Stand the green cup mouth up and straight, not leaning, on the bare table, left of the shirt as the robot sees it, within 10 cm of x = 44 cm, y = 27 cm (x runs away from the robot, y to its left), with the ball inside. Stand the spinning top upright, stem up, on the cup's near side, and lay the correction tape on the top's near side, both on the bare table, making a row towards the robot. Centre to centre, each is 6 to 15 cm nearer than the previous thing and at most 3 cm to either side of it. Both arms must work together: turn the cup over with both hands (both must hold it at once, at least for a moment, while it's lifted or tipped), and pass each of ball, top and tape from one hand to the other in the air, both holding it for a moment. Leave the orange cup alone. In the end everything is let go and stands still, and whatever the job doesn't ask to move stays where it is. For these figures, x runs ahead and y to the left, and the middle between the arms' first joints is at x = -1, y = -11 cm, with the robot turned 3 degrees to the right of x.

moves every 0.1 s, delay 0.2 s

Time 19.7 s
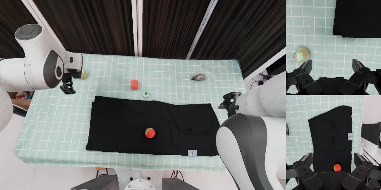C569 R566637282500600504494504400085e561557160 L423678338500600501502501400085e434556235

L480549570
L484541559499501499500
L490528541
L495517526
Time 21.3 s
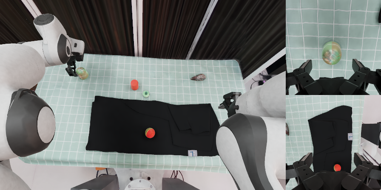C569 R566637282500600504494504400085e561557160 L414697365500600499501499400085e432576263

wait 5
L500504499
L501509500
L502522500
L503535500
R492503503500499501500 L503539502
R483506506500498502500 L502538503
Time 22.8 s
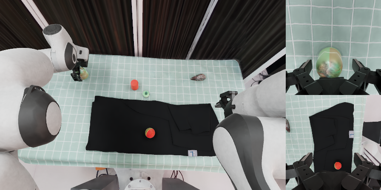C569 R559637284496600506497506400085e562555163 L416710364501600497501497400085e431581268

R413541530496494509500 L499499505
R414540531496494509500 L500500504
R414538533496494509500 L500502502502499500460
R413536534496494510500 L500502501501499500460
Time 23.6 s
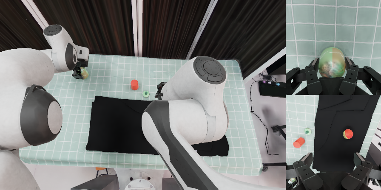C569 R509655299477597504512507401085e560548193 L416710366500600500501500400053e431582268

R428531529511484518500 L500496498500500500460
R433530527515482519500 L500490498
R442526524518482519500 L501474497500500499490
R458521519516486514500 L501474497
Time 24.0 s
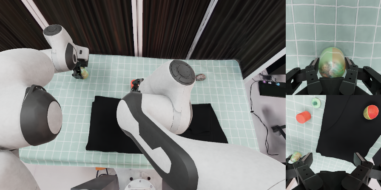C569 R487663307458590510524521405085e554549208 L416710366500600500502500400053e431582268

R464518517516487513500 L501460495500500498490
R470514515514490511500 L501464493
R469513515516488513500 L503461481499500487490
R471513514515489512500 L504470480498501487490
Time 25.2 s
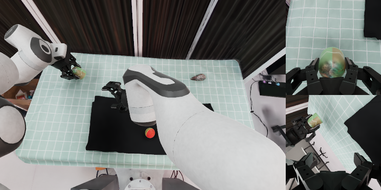C569 R459671314417552521534576444085e544557231 L418695356543590502503501400053e417574258

R451528528530479528500 L507470443502501446490
R455527528527482526500 L509474448502501447490
R459525525524484523500 L512479453502501448490
R469520519518487517500 L513484462501502455490
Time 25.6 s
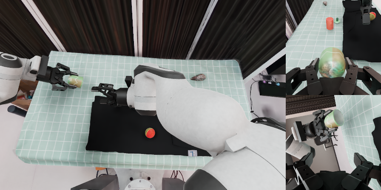C569 R444675319402518510516597482085e541570248 L419685337587548503503500400053e401577253

R477515514513489512500 L512486470501502461490
R487508509508493507500 L508489482501502473490
R493503505505495504500 L505489490501502482490
R498501502503497502500 L503490496501503490490
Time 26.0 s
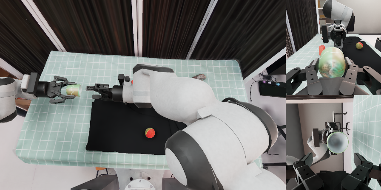C569 R436681324400503501503600497085e538584260 L422682326600508504504500400053e389586251

R499501499502497502500 L502489498500503495490
R500502498502497501500 L501490499500503497490
R500503497502497501500 L500491498500503498490
R501503499 L500493497499503498490
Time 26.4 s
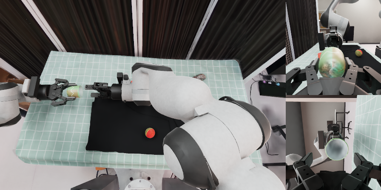C569 R436680324400502500502600499085e538586262 L423682326600501504504501400053e386590252

R501503501 L500494496499503498490
R501503502 L500496496
R500502501 L500498497
L499500497
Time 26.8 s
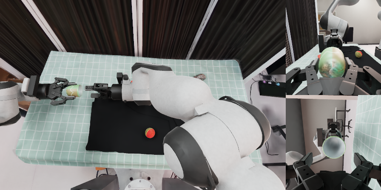C569 R436681324400501498501600501085e538586262 L423680326600500503503501400053e386590252

L499502498
R498499499 L499502498
R499498499 L499503498
L499502498
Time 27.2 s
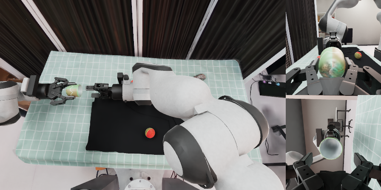C569 R436681324400501498501600501085e538587263 L423679325600499503503501400053e386590252

L500502498
L500502498
L501502498
L501501499
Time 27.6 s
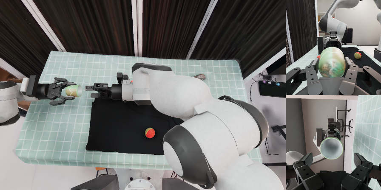C569 R436681324400500498500600501085e538587263 L422679325600499502502500400053e386590252

hold
hold
hold
hold
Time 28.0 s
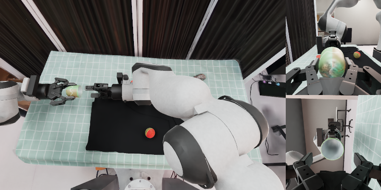C569 R436681324400500498500600501085e538587263 L422680325600500501501500400053e386590252

hold
R495500500
R491499500
R479499501
R469499502
R466500504
R465502504
R473505506
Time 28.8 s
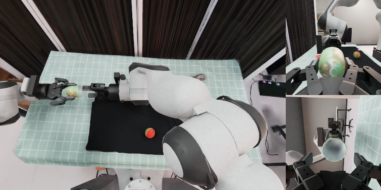C569 R431679323400501497501600502085e537587262 L423680325600500501501500400053e386590252

R481507507497503500500
R488507508496503501500
R492507509496504501500
R494506509496504501500
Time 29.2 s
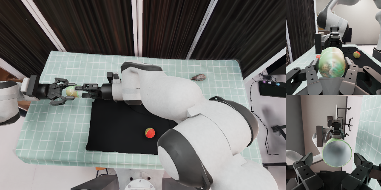C569 R425679322400501496501600503085e535588262 L423680325600500501501500400053e386590252

R494505508497503501500
R494504508497503501460
R494504506497502500460
R495504504498501500460
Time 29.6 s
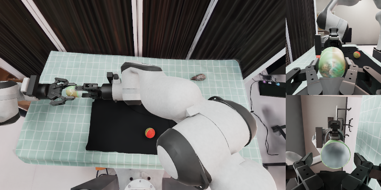C569 R425679324400501497501600502083e534589263 L423680325600500501501500400053e386590252

R496503502499501499460
R498499501500500500460
R499499501500500500460 L502500500
R500499500500500500460 L503500500
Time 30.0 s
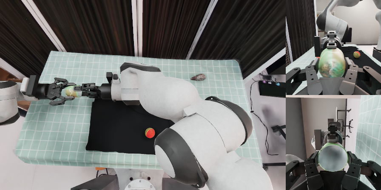C569 R424680324400501498501600500056e533591263 L422680325600500502502500400053e386590252

L503500499
L503500499
L503500499
L503500499
L503500499
L503500499
L502500499500500500525
L500500499500500500525
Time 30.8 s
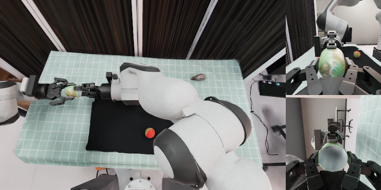C569 R424681325400501498501600500056e533591263 L422680325600500502502500400053e386590252

L487500499500500500525
L473500499500500500518
L449501498500499505507
R502501499500500498490 L430501497500499509500
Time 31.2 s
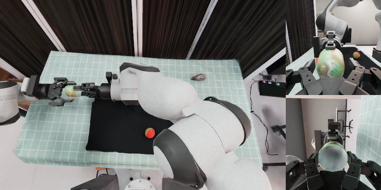C569 R423680325400500499500600500056e533591263 L423680324600499501501500400075e386590252

R500504497500500491490 L417502492500498521500
R499506496501500484490 L414501488499498532500
R496509492501499471490 L422498486499498538500
R495509488502498461490 L431493486499498541500
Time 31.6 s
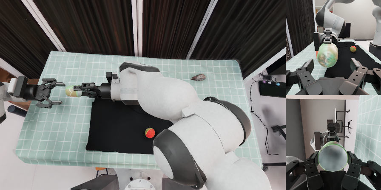C569 R423682326400505500505600499056e531589261 L404682321599513501501500400078e385588249

R494508485502497452490 L448489488499499536500
R495507484503497449490 L461489489499499530500
R496508486503498448490 L477493491499499520500
R498512488503499453490 L486498493499498513500
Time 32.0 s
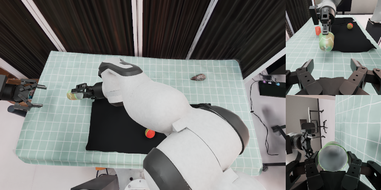C569 R421688323409542498542591498056e526584254 L387681318590543501500500400078e388581245

R501514494504500463490 L490501495500498508500
R504518497504499464490 L491502496500498506500
R507517501503499472490 L490500497500498505500
R506520502503499466490 L489498497500498505500
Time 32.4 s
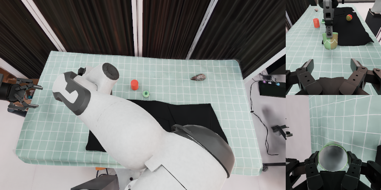C569 R418689317441581498581559500056e514580241 L385680317585552500500500400078e392575243

R504524501502498462490 L491496498500498504500
R501527501502499458490 L494495498500499503500
R497530503503499464490 L498496499
R496533506503498470490
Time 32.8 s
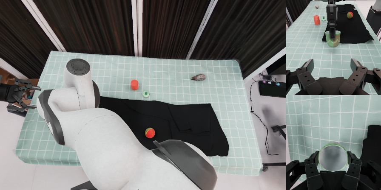C569 R419692315473596498596527500056e506584235 L383680316583555501502500400078e393575243

R501536511503498479490 L502501500
R506535515503499486490 L502502500
R509530516502499491490 L500502500
R511523514502499494490
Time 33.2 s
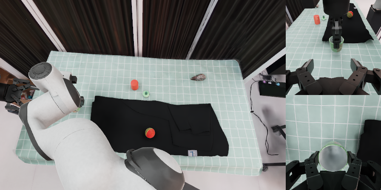C569 R416698312494600499600506501056e498593233 L383679316583556501502500400078e394573242

R510514511501499495490 L499501501
R510507510501499496490 L499501501
R510507509501499496490
R511507509501499496490
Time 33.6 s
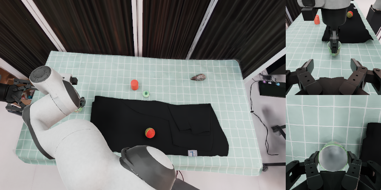C569 R416703314497600500600503502056e496599234 L383680316583556501502500400078e394573242

R511507509500499496490
R511507509500500496490
R509507508500500497490
R506506505
R503506502500500499528
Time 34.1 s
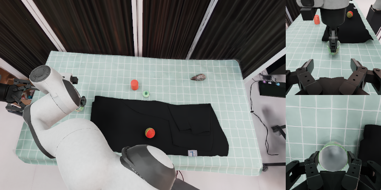C569 R418703316500600501600500502056e496599234 L383680316583556501502500400078e394573242

R501506499500500499528
R501504499500500499528
R500501499500500500522
R497481499500500501510
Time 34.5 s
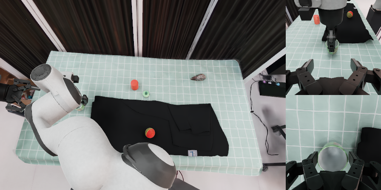C569 R419705316502600500600498502074e496600235 L383680316583556501502500400078e394573242

R496461499
R503446495 L499500502
R513436490 L499500502
R539447479 L499499502
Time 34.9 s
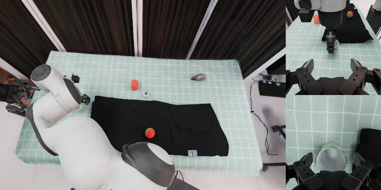C569 R419702318502600501600498502085e497598235 L383680316583556501502499400078e393574243

R564463468
R587482456
R600494448
R606499441498498502500
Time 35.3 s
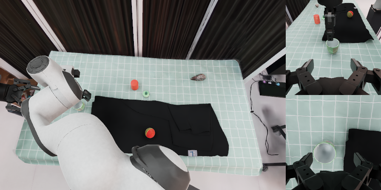C569 R426692317502600502600498500085e501589233 L383680316583556501502500400078e393574243

R607499438498497502500
R606498438498497503493
R605497439499497503493
R603497440499497504494
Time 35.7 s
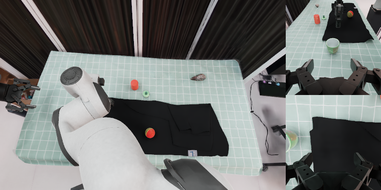C569 R454695308504600501600496500084e513571227 L383680316583556501502500400078e393574243

R601498440499497504500
R596499442499498505500
R592499444499498505500
R577498450499498506500
